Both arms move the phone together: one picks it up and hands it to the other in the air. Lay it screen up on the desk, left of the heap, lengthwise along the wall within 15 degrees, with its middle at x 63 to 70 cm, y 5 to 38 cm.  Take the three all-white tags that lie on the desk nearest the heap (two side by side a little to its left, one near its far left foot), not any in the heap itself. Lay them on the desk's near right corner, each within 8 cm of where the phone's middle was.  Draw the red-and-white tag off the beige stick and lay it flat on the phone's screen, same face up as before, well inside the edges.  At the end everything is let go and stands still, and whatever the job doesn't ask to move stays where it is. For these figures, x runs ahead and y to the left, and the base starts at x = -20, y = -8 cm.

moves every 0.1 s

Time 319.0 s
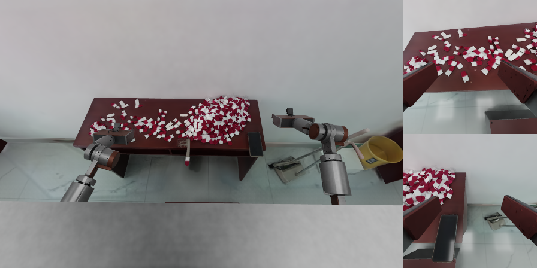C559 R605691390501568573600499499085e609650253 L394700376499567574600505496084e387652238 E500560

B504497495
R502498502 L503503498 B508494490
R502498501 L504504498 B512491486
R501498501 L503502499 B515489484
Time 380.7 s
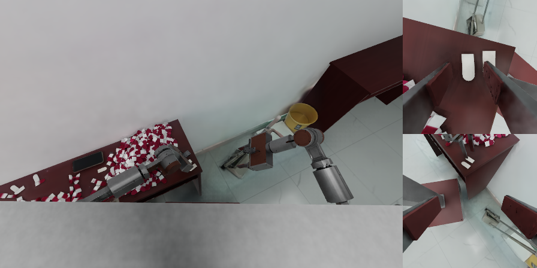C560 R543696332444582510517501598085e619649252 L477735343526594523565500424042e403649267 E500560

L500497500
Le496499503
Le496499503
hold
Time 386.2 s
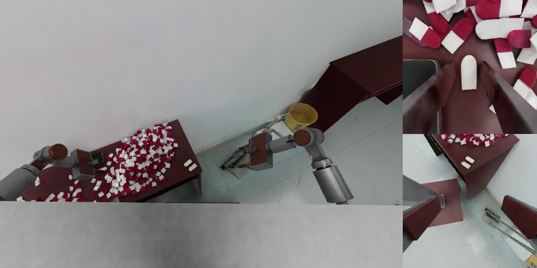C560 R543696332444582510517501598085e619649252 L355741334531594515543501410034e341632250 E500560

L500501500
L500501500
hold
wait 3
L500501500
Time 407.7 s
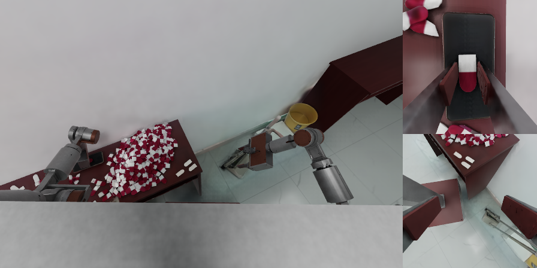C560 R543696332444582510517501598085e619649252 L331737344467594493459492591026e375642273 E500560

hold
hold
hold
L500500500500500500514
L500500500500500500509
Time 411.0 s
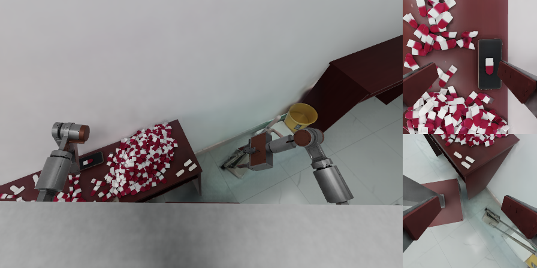C560 R543696332444582510517501598085e619649252 L338713328469594488459498591083e378648258 E500560

hold
hold
hold
hold
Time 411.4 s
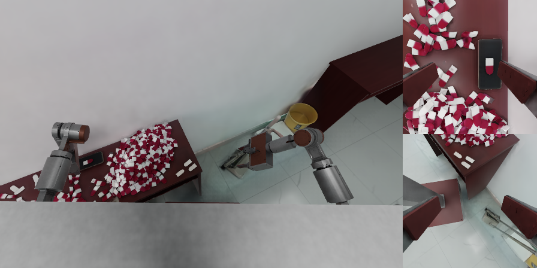C560 R543696332444582510517501598085e619649252 L338713328469594488459498591083e378648258 E500560

hold
hold
hold
hold
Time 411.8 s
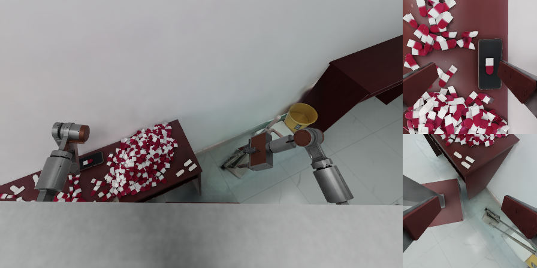C560 R543696332444582510517501598085e619649252 L338713328469594488459498591083e378648258 E500560

hold
hold
hold
hold
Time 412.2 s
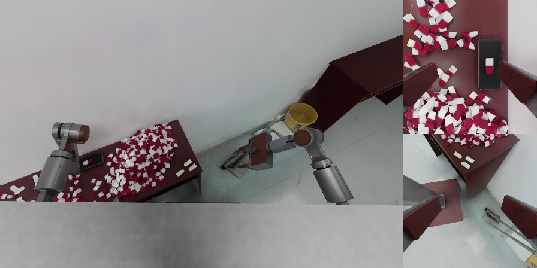C560 R543696332444582510517501598085e619649252 L338713328469594488459498591083e378648258 E500560

done
